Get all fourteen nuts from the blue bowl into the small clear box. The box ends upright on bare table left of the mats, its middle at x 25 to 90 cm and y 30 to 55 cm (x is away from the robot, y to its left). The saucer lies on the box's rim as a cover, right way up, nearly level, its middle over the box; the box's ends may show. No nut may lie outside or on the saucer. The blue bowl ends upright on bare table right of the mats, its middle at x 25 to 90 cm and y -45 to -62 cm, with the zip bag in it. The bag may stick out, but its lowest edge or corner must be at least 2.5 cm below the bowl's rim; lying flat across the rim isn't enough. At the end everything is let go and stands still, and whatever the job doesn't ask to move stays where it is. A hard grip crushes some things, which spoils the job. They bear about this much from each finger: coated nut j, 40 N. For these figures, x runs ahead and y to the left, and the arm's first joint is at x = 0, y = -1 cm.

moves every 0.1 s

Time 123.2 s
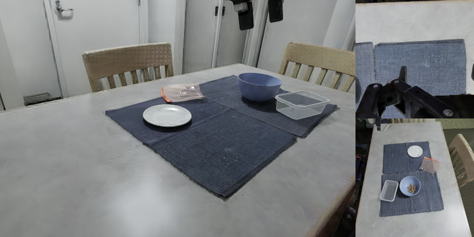C527 R539509356526596487426511434088e617402305

R511505509500494501495
R522511518500489502495
R528514524501486503500
R534515529502483504500
R537514530502482505500
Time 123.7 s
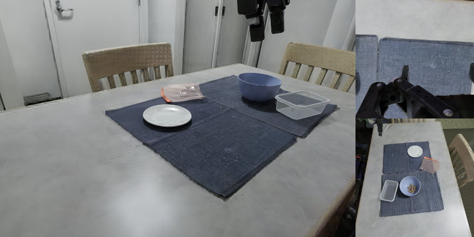C527 R545514362526596489435509424083e619402306

R536511527502482505500
R537510527502482506492
R538511528503481506492
R536510526503482505494
R537511526503481505495
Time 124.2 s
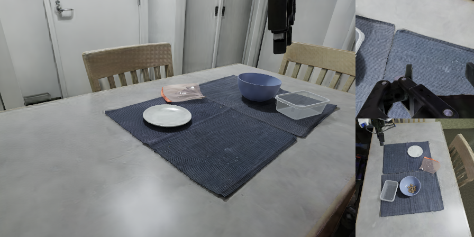C527 R557520372522597495452506412074e623401304

R537511527503480505495
R535510526503482505500
R536511527502481505500
R537511528502481505500
R534510526502482505500
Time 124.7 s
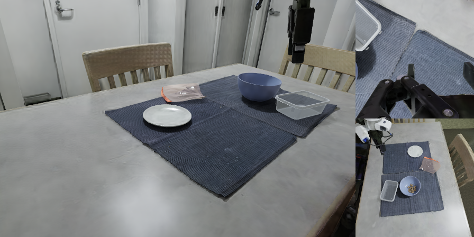C527 R570526382517598500472504404070e626401304

R535511527503481505492
R535512527503480505492
R533511525503481505494
R534511526503481505500
R535512528503481504500
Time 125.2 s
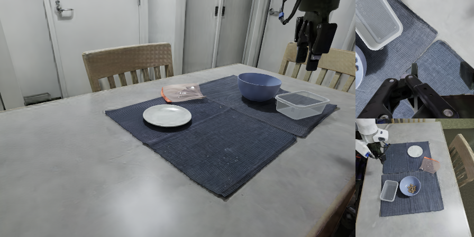C527 R582532392511599504494505400061e628401306

R532512526502482504500
R533514528502482504491
R533516530502481504491
R531516528502482504494
R531517529501482504500
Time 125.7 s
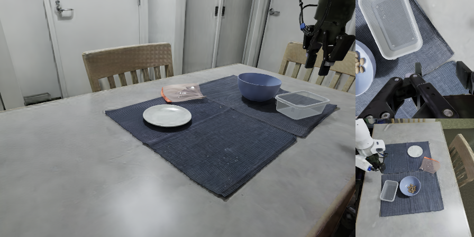C527 R594537401506600507516507401052e629401310

R530517528501482505500
R528516528501483505500
R520511523502488503500
R516509522502489502492
R513507521502490502492
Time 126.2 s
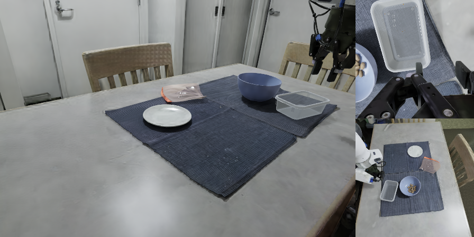C527 R604542407500600508532508406047e628402315

R512506521501491503494
R513505520501492502500
R512504519501494502500
R510503518502495501500
R508503517502495501500
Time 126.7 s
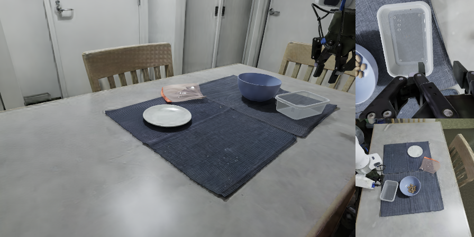C527 R607544410497600508540508409044e626403319

R508503516502495501500
R508503515502495502500
R508502514501496501500
R506501513
R504499512
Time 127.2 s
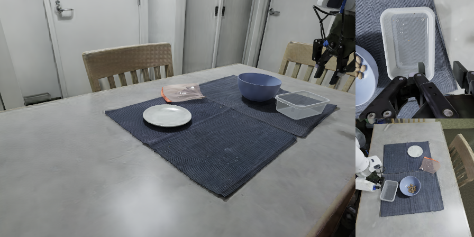C527 R610545412496600508544509410044e626404321

R502499510
R502499509
R502499508
R502498508
R502499507
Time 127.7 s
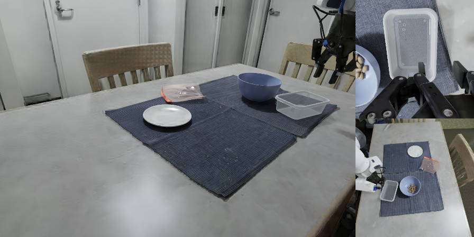C527 R610545414496600509544509411044e625404321

R501499505
R501500503
hold
hold
hold
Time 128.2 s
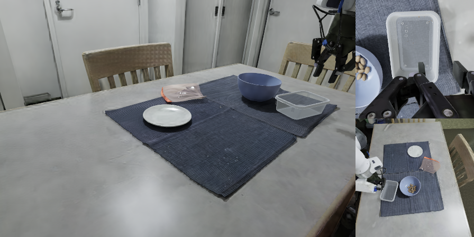C527 R610545415496600509544510411044e625404323

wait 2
R500514498
R500528498
R501540497
R500545496
R500540496
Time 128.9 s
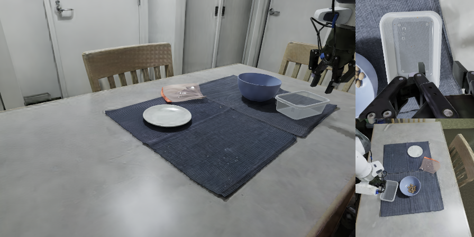C527 R610554414495599509544510411044e620407329

R500533497
R500526498
R499520500
R498516502
R498513502
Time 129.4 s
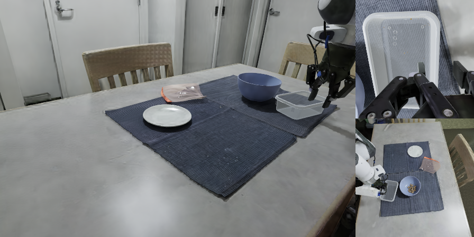C527 R611564413496600508544509411044e616411336

R497511502
R497510502
R497510502
R497510502
R497508502
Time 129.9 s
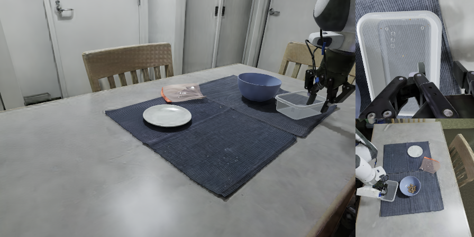C527 R611568413496600508544509411044e615413339

R497505502
R497502502501499501460
R497500502501499501460
R497499502501500501460
R498499501501500501468
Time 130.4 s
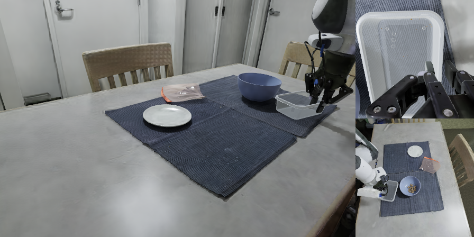C527 R611568414495600509544510411018e615413341

R498500501501500500477
R499500500501500500486
R500500499500500500495
R501500499500500500495
R501500499500500500495
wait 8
R500476499
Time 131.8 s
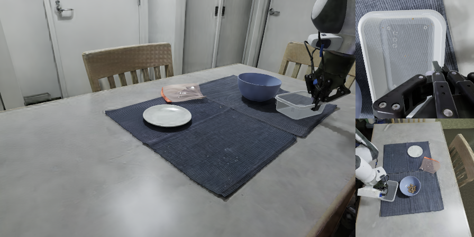C527 R610568414495599510545511411005e616412339

R500451499
R499428497
R494412491
R493430486498503502496
R483447476498506502496
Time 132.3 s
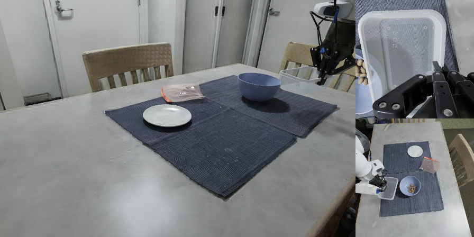C527 R610547418495599512546513412005e623405326

R475465470497508501496
R466473466497509500496
R460482465497510499496
R458487465497511499495
R458492465497512499495
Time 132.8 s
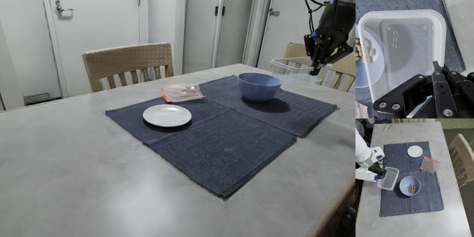C527 R597540409495599512537513408005e627402315

R469495472498510499496
R470496473498510499495
R469496473498511499495
R464495472499512499496
R470495475499510498495
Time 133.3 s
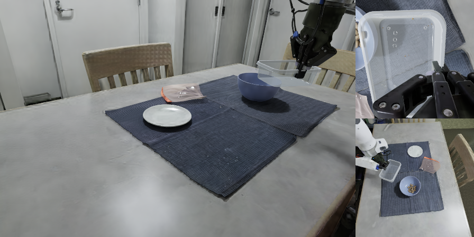C527 R583540401496599511527512404005e625402313

R469495475499510498495
R469495475499510498496
R465496473499511498495
R472496477499510498495
R471496476499510498495
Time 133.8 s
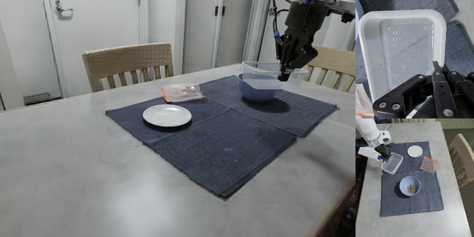C527 R569540393496599511517511402005e623402312

R470496477499511498495
R465497475499512497495
R471497480500510497495
R469497481499510497495
R467498482499510496495
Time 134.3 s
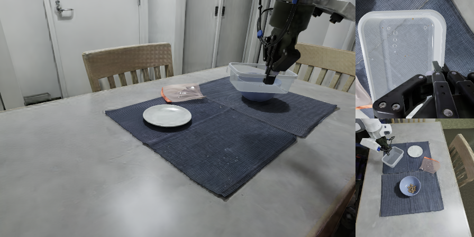C527 R557540384496599511506511401005e620402310

R463499481499511496495
R468499485499510496496
R467500484499510496495
R466500484499511496495
R462500482500512496495
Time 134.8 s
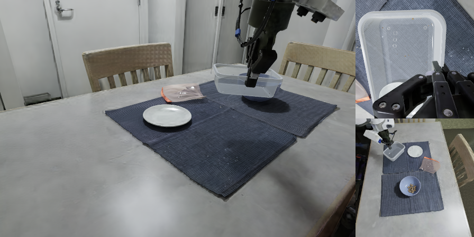C527 R543540377497599511496510401005e616403311

R468500485500510496495
R467501485500510496495
R466501485500511495495
R462501483500512495495
R468501486500510495495
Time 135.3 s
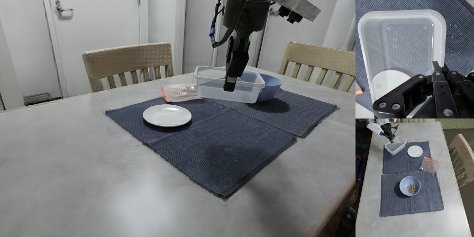C527 R530540369498599510486510402005e611404313

R466501486500510496495
R465501486500511496495
R461500484501512495495
R468500487501510495495
R466501487501511495495
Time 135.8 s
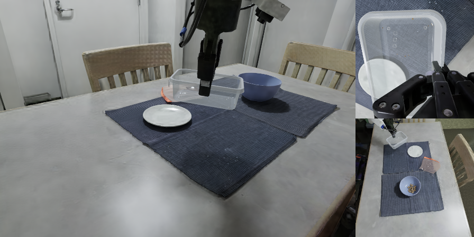C527 R517540362498600509476508403005e604406315

R465501487501511495495
R461501485502512495495
R468501488502510495495
R466501487502511495495
R465501487502511495495
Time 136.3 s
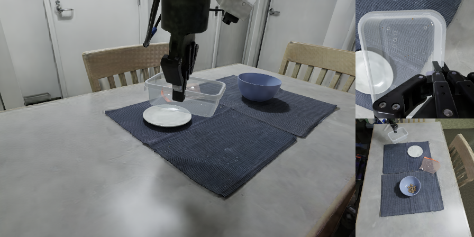C527 R504541354500600508466507406005e597410317

R461501486502512495495
R467501490503510496495
R466501489503511496495
R465501488503511495495
R461501486503512495495
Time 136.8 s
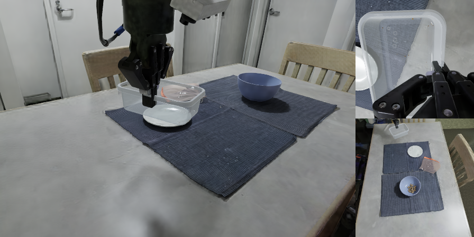C527 R490541347501600506456506410005e589414318

R467500490503510495495
R465502489503511495495
R464503489504512495495
R459503487504513495495
R466503491504510495495
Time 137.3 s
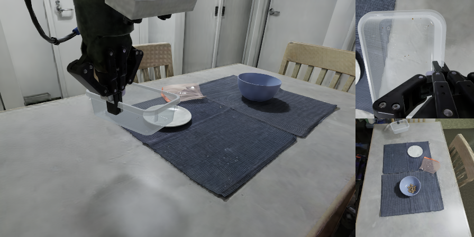C527 R477541339502600505447505415005e580420318

R466509491504510496495
R466515492505511496495
R465519492505511495495
R471529495505510495495
R477538499505508495495
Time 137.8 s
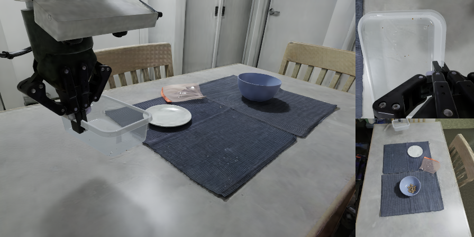C527 R465548332503600503440504420005e571429318

R486535505506506496495
R492535509506505496495
R494531511506504497495
R494527510506503498495
R494522510506503499495
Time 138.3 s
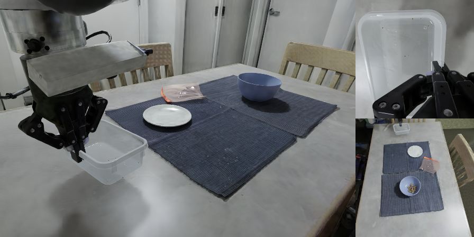C527 R464561332506600502438506422005e565437319

R494518509507502499495
R494515509507502499495
R495512508507502499495
R495508508506503499495
R496508509506503499495
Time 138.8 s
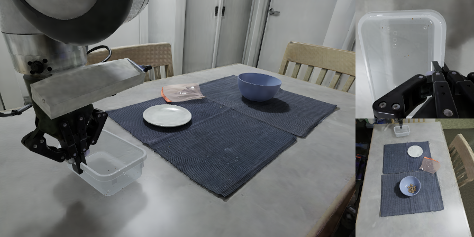C527 R464566332506600503438506422005e563440319

R496508509506502499495
R496509509506502499495
R496510509506502499495
R496508509507502499495
R496505509507502499495
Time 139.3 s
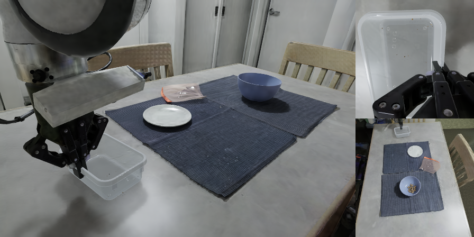C527 R464568332506600503438506422005e562442320

R496503508507502499496
R496502508506502499496
R496502508506502499496
R497502507505502499496
R498501504504502499496
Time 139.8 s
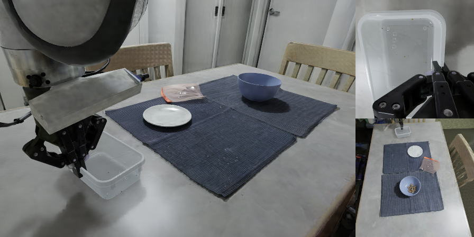C527 R462569333506600507437509423004e561443318

R500500503
R502499502
R503499501
R504499501
R503499500
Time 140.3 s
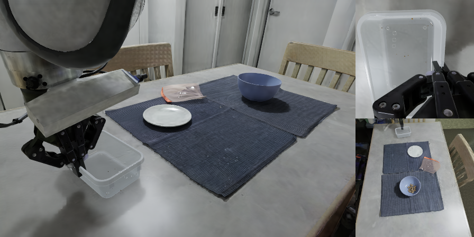C527 R462569334507599509436511424004e561443318

R502499500
hold
hold
hold
hold
R500499499499499500540
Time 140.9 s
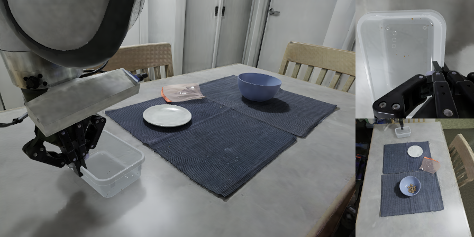C527 R463569334507599509436511424005e561443318

R500499499499499500540
R500499499499499500537
R501500499499499500528
R501500499499499500520
R501500499499499500512
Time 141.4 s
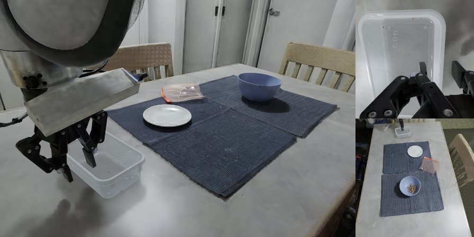C527 R462569334507599509436511424042e561443318

hold
hold
hold
hold
hold
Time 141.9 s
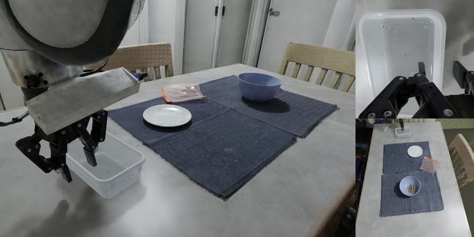C527 R462569334507599508437511424044e561443318

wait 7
R501476500
R500452500
R506432506
R512419511
R524436520
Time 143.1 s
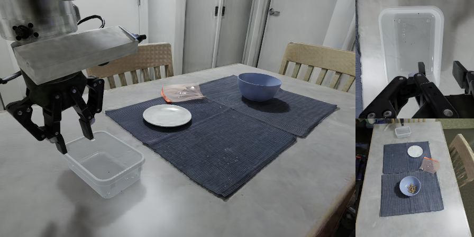C527 R462553336507599509437511423044e566436318

R535458526
R542478529
R535491521
R532496521500501500500
R530497522
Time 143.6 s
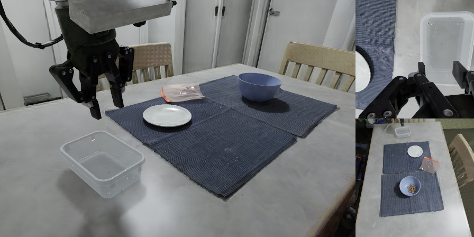C527 R475545347510599509437513424044e574427320

R532498526
R526497523501500503500
R527496526501500503500
R528495527501500503500
R531495531501500503500
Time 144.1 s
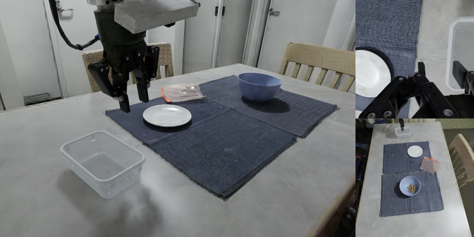C527 R485546357511599509437514424044e579423322

R525495525501500503500
R526495526501500503500
R527495527501500503500
R531496531501500503500
R525496525501500504500
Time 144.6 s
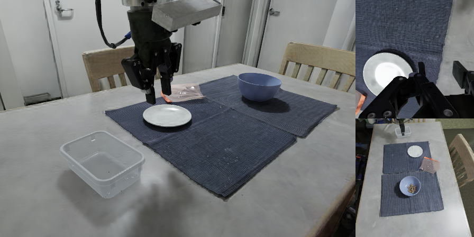C527 R496546368512599509437515424044e584419324

R526496527501500504500
R527495527502500504500
R530495531502500503500
R523495525502500503500
R524495526502499503500
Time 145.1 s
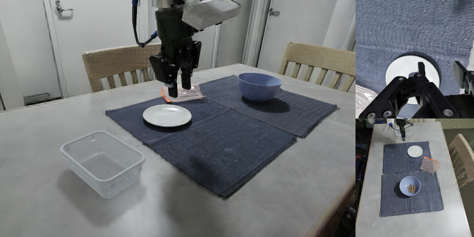C527 R507546378512599509437515424044e589417326

R525495528502499503500
R529496532502499503500
R524496527502500503500
R525496528502500503500
R526495529502499503500
